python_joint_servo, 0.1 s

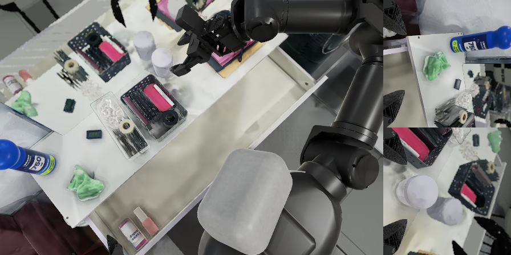R joints 56 -114 -63 -112 -112 42 -14, 540 -205 102, 57 35 -74, 53 -85 1, 92. L joints 44 29 95 -162 103 78 -1, 270 333 119, 78 -21 -58, -27 -96 -1, 92. Camera 164 62 880, 20 -18 -96, -68 -73 0
right.servo_j([0.979, -1.995, -1.103, -1.953, -1.950, 0.727, -0.244])
right.gripper.move(0.092)
left.servo_j([0.767, 0.511, 1.653, -2.822, 1.804, 1.364, -0.009])
left.gripper.move(0.092)

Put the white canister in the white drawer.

right.servo_j([1.018, -2.039, -1.093, -1.917, -1.935, 0.682, -0.239])
